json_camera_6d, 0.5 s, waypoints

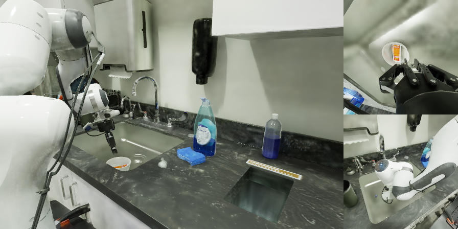R -293 186 1042, 28 95 14, -39 -2 92, 32. Camera 405, -1 -96 -28
{"arm": {"position": [-0.293, 0.186, 1.042], "rotation": [-0.878, 0.313, -0.361, -0.385, -0.018, 0.923], "gripper": 0.032}}

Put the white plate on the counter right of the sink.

{"arm": {"position": [-0.282, 0.231, 1.046], "rotation": [-0.878, 0.293, -0.379, -0.391, 0.019, 0.920], "gripper": 0.032}}
